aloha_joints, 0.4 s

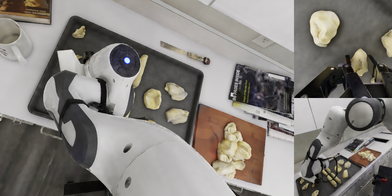R joints 17 42 -2 -105 28 161 69, 673 184 40, 21 20 -96, 96 15 25, 33. Camera 449 200 724, 19 -32 -93, -7 -95 32
[0.301, 0.737, -0.038, -1.841, 0.486, 2.806, 1.206, 0.38]

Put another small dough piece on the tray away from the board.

[0.311, 0.739, -0.038, -1.854, 0.491, 2.847, 1.212, 0.54]
